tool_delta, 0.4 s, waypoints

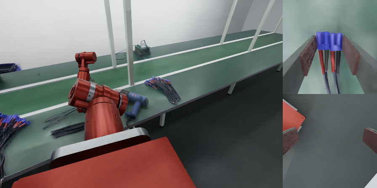R 432 452 -352, 14 99 -1, 83 -13 -55, 94. L -307 560 714, 9 99 5, 47 0 -88, 35. Base. Head 71 34. Camera 609, 0 58 81, 100 0 0

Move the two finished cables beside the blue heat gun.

R500500500500500500500 L503496496501500497495 B500500500
